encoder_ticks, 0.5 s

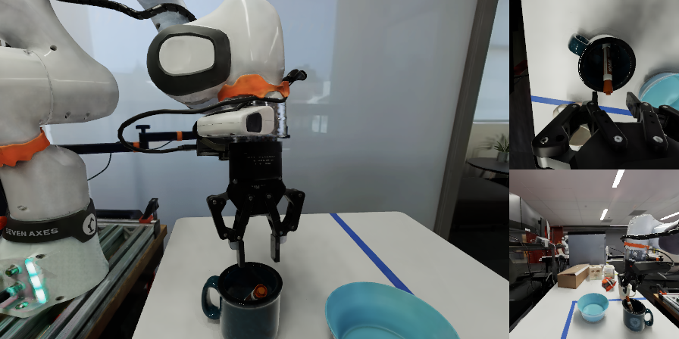R joints -31 -19 24 -167 -5 155 71, 347 -82 153, 5 -17 -98, 96 27 0, 44. Camera 339 -433 376, 0 97 -26, 100 1 2
1693,1833,2321,143,1987,3811,2851,44

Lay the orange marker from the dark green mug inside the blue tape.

1645,1889,2344,147,1930,3862,2885,44
